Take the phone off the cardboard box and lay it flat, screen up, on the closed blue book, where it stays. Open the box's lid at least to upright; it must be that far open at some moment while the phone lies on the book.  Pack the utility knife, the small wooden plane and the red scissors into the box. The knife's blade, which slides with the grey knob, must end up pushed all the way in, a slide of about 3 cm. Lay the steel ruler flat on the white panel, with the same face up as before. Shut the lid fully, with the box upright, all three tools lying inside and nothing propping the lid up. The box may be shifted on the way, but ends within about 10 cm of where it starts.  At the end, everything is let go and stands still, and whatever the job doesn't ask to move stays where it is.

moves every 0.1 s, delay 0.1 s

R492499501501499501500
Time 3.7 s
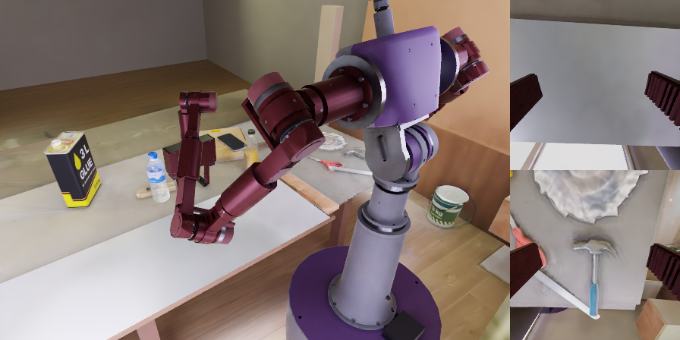C534 R615667594499600502579500561092e687642575 L452667468499600498578502563092e462647400

R485497502502498502500
R468494503504495506500
R454491504506492509500
R448490505508491510500
R447489507509491511500
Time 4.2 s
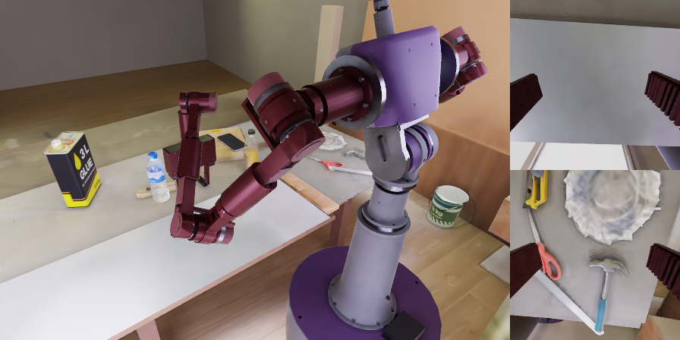C534 R597664596487599510572503570092e679643576 L452667468499600498578502563092e462647400

R446489507510490511500e472509493
R446489507510491511500e469512488
R445490505509492511500
R446489506510491511500
R448489506510492510500e474510486
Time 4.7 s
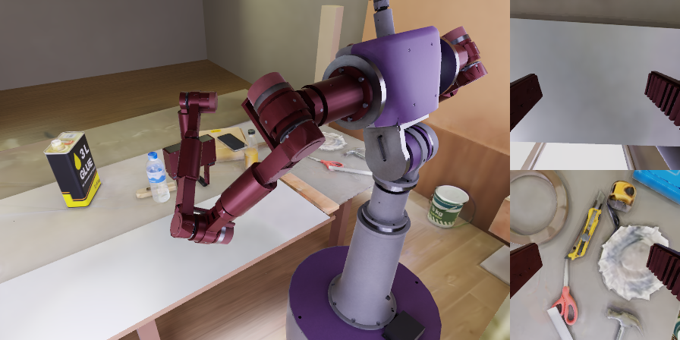C534 R570660599466592522559503581092e667646574 L452667468499600498578502563092e462647400

R450490506509493509500e471512481
R464494502505495507500
R478496501502498504500
R490497502e488504491
R497498500e492505491
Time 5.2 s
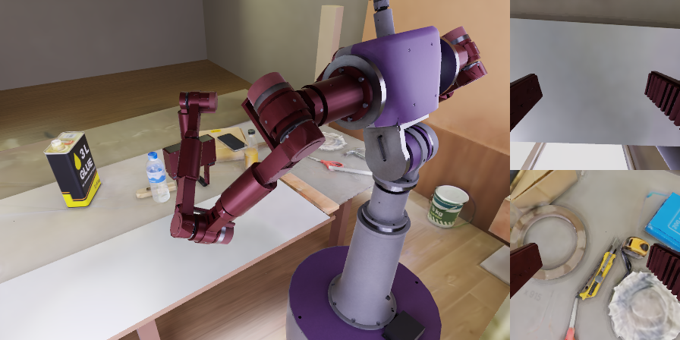C534 R551656602453584528551500586092e657648570 L452667468499600498578502563092e462647400

hold
hold
hold
R493502499
R485503498
R468507494500502502500e470506480
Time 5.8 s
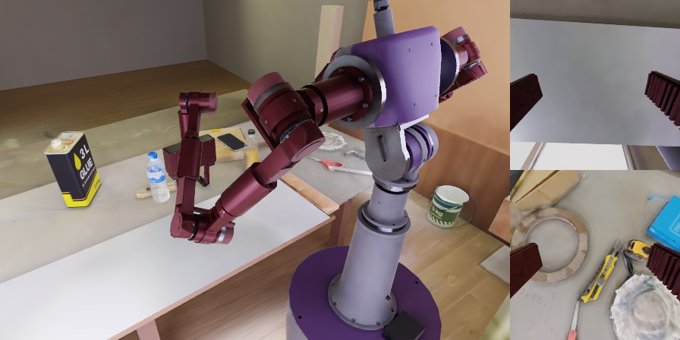C534 R549656601453584528551500586092e653650567 L452667468499600498578502563092e462647400

R453509491500504503500e459507472
R447511490500505503500
R445512491500504504500
R444511491501504504500e460498472
R445511491501504503500e457497468
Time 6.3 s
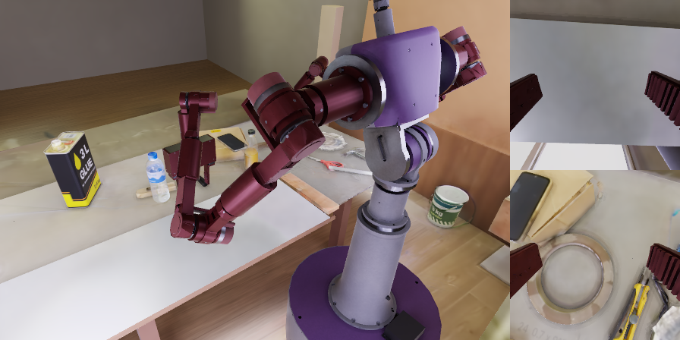C534 R520662598451580533558502581092e633650555 L452667468499600498578502563092e462647400

R444510489501504503500
R443511489502504504500
R445510487503503503500e464488475
R445510484503503503500e462485473
R447511482502503503500
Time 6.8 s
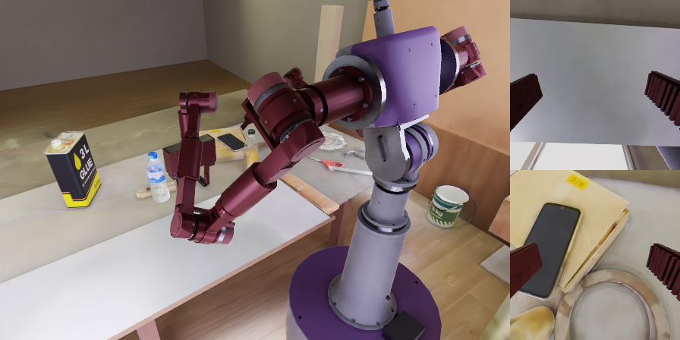C534 R490669591448576539564503577092e613644542 L452667468499600498578502563092e462647400

R450513483502502502500
R466511489
R480510491
R491505497
R498501498
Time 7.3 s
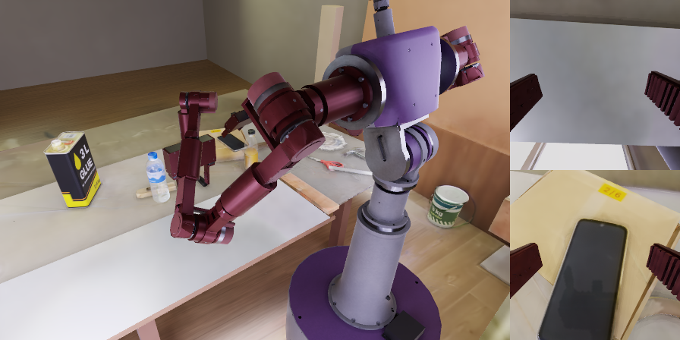C534 R475675586448575542565503576092e601637531 L452667468499600498578502563092e462647400

hold
hold
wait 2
R497506501
R495511501
R495515501499501500500
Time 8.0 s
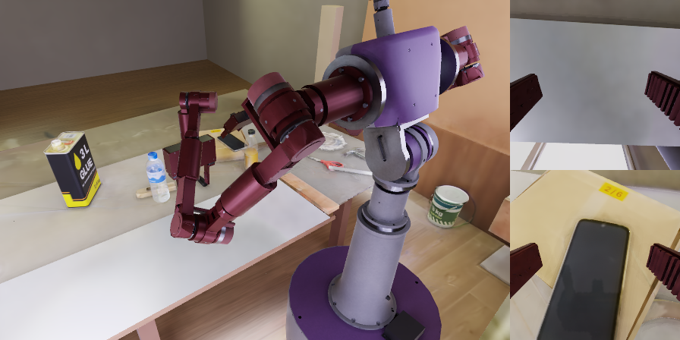C534 R474677587448574542565503576092e600637530 L452667468499600498578502563092e462647400

R494519502
R496517501
R499513499
R500509500
R501507500
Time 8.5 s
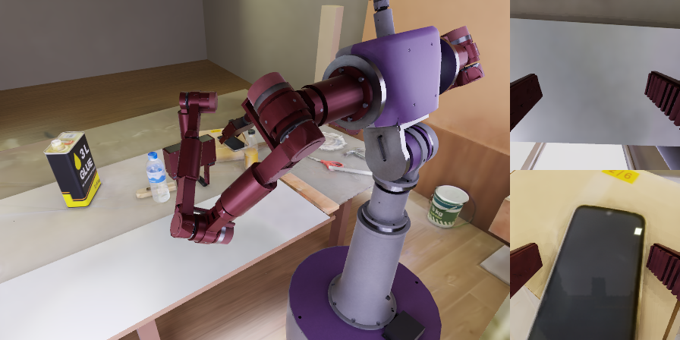C534 R472684587448575542566504575092e598635527 L452667468499600498578502563092e462647400

R500503500
hold
hold
hold
R501500500500500499470
R501500500500500499470
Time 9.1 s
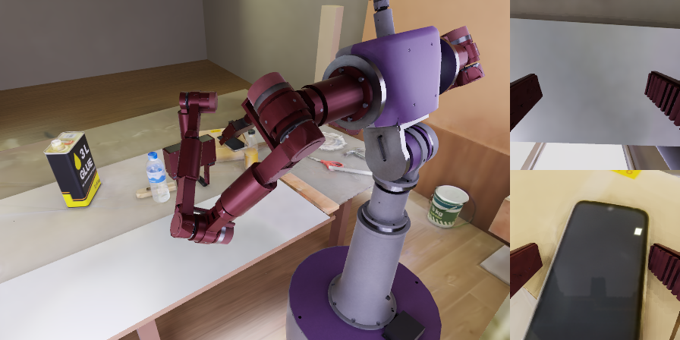C534 R472684587448574542566503575084e598635527 L452667468499600498578502563092e462647400

R500500499500500500480
R500500500500500500480
R500500500500500500480
R500495500
R500489500
R500483500
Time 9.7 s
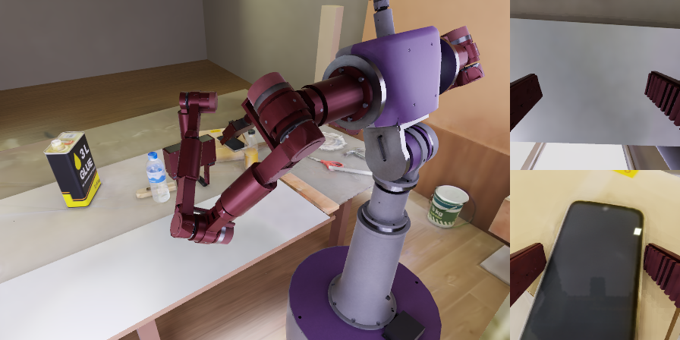C534 R472684587449575542566503575083e598635527 L452667468499600498578502563092e462647400

R500477500
R499479500
R499485500
R500493500
R500498500
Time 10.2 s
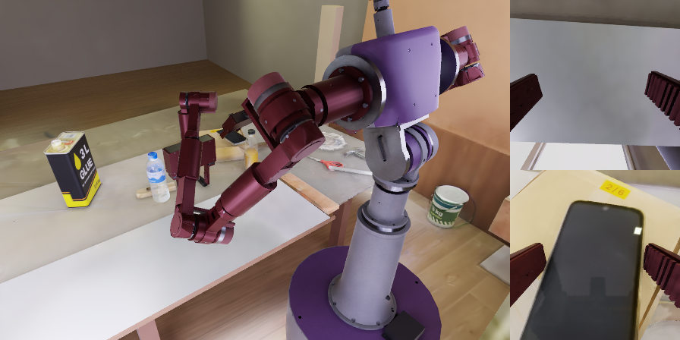C534 R473676587449575542566503575083e597634525 L452667468499600498578502563092e462647400

hold
hold
R505500508500498500490
R510500515500497500490
R520501531499492499490
R529501544498488498490e522512539
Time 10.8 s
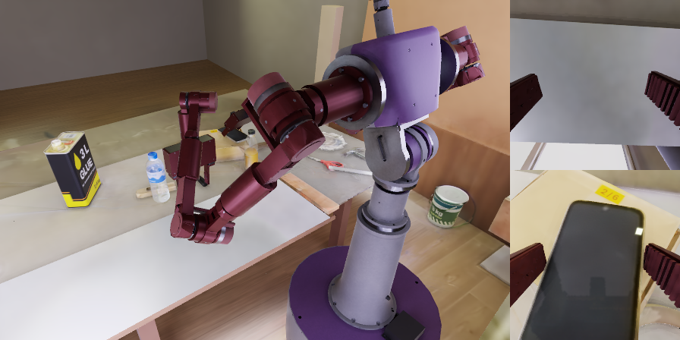C534 R476675592446576537559503581083e600636530 L452667468499600498578502563092e462647400

R536501552498488499490e526511545
R538501553499486499490
R539501551499488499490
R541500551499490500490
R542501549500492500490
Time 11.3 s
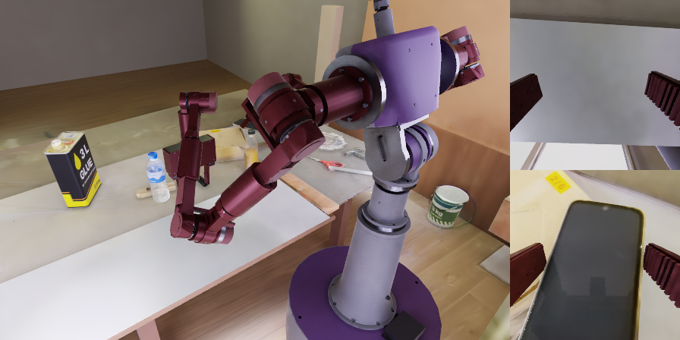C534 R496676619441578521538504592083e611639548 L452667468499600498578502563092e462647400

R544502547500494500490
R545502546500496501490
R546503545500497501490
R546505543501497500490
R548505543502498501490
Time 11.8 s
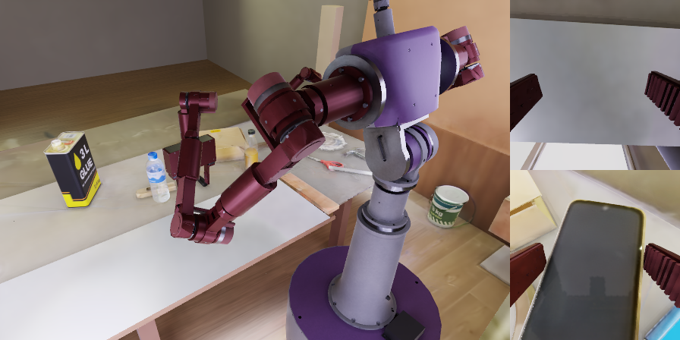C534 R517677641438577517530503595083e620640559 L452667468499600498578502563092e462647400

R549506541
R550507540501500501490
R551508539
R551510538501500500490
R548511536
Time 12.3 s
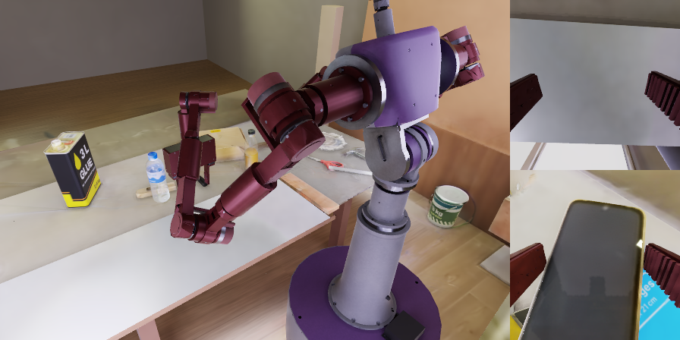C534 R543681662437576517528501596083e632640569 L452667468499600498578502563092e462647400

R547512535501501501490
R533511523e521498512
R521511514
R509506506
R502501502
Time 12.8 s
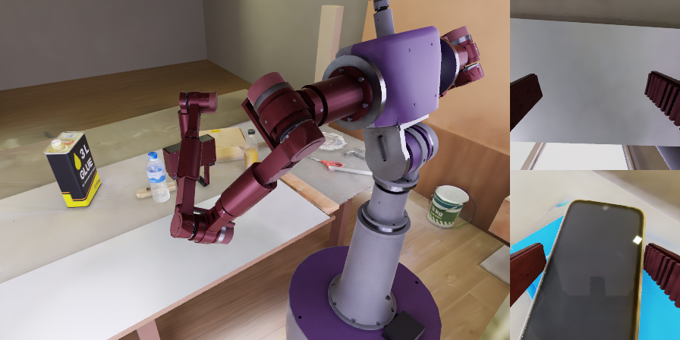C534 R561687675437575519528500596083e642638576 L452667468499600498578502563092e462647400

hold
hold
R499508501499502499490
R499517502498505499490
R499517502498504499490
R499515501
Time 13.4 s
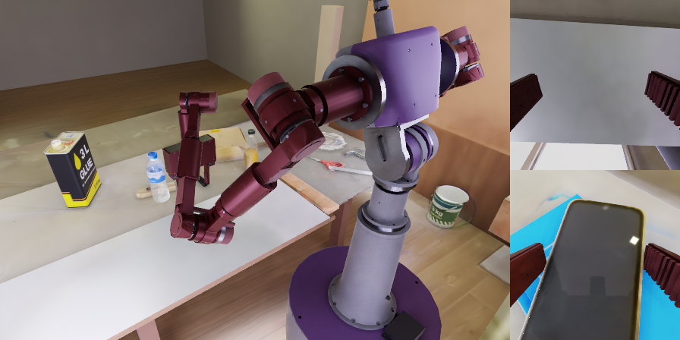C534 R561693676439576520533502594083e642638576 L452667468499600498578502563092e462647400

R500508501499500500514
R500502501499500500510
hold
hold
hold
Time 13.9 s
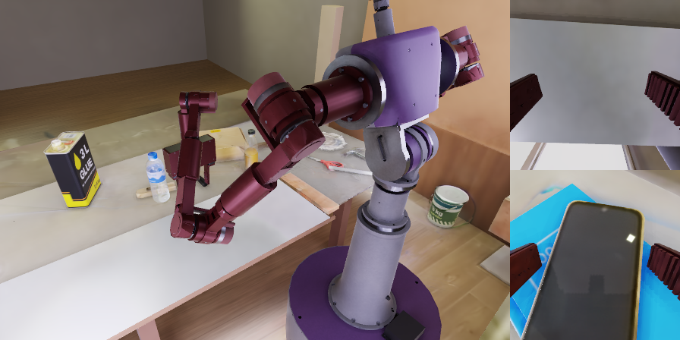C534 R561694676438576520534502594093e640637575 L452667468499600498578502563092e462647400

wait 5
R500491500
R499483500
R487475485497501502500
R475470470494502504500
R463477461489506511500
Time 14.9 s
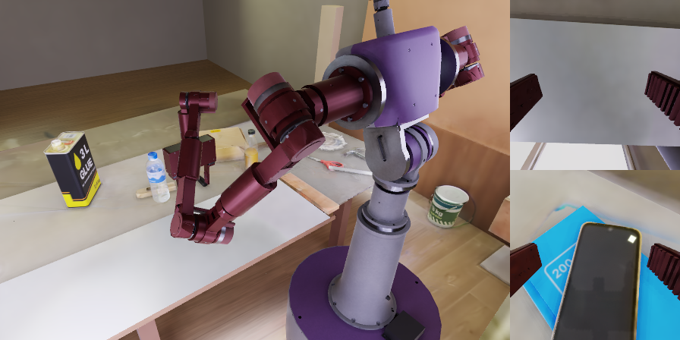C534 R558685673437575519535506593093e637638573 L452667468499600498578502563092e462647400

R454490455482509515500
R448494459479510517500
R444494463479511518500
R442494469479511517500e482501483
R438494472477512517500e481498486
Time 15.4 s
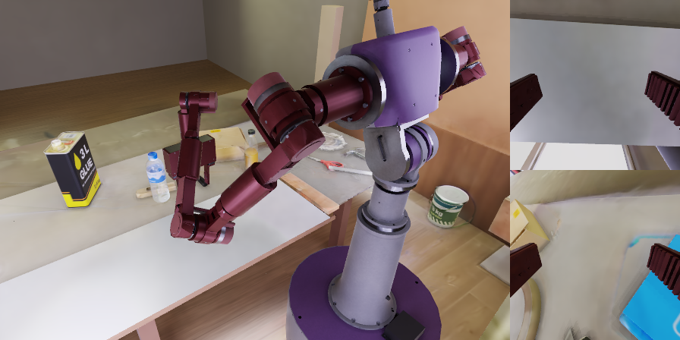C534 R532679652420559509543547577093e626642561 L452667468499600498578502563092e462647400

R438493476478513517500
R438493477479513517500
R439494476479514516500
R439495474478515516500
R442499471482513514500
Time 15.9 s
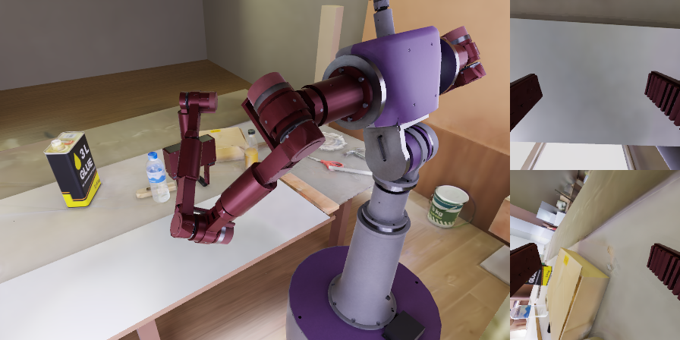C534 R496676638407533514536587533093e614639551 L452667468499600498578502563092e462647400

R446503470486510511500e483494483
R462505479493505505500e491495496
R477507488
R490503496
R498500499
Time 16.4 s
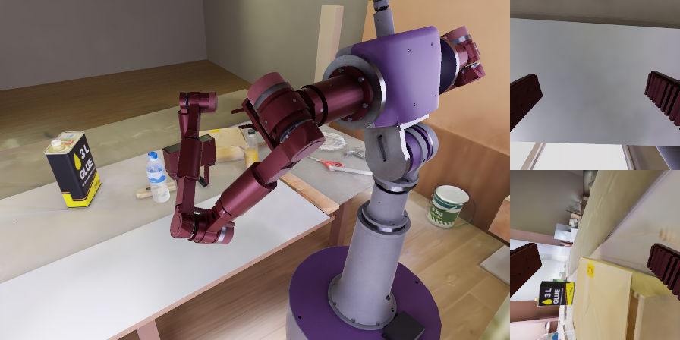C534 R477679627405526518530593520093e607635546 L452667468499600498578502563092e462647400

hold
hold
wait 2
R497502497500500501500
R494504493500499503500
R493505491499499503500
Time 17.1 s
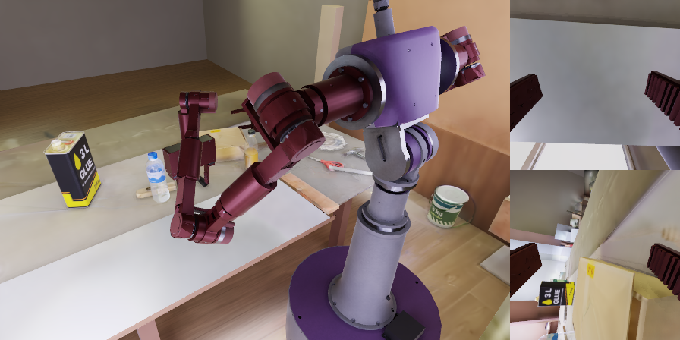C534 R477679627405525518528594520093e607635547 L452667468499600498578502563092e462647400

R494504492499499503500
R497502495
hold
R500492500
R499485501
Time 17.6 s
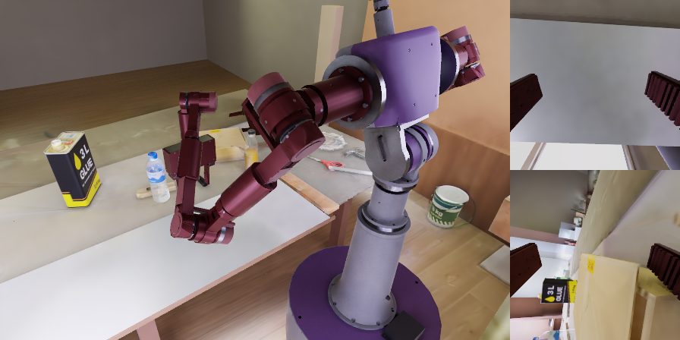C534 R475679625404522517525595519093e606635547 L452667468499600498578502563092e462647400

R500477501
R500470498
R500476496e503509491
R500481496e506509495
R501492497
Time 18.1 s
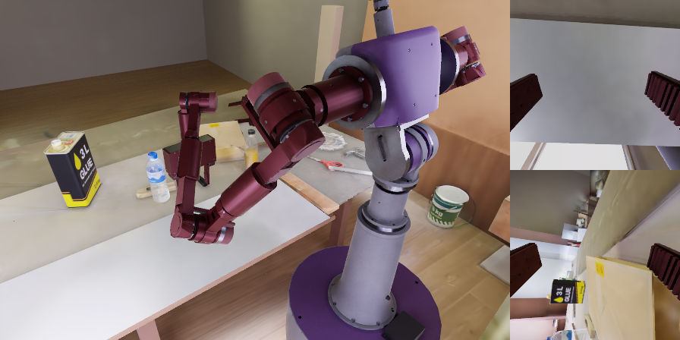C534 R475667624404522517525595519093e606636542 L452667468499600498578502563092e462647400

R501498500
hold
hold
R498507498501500499500
R495514497
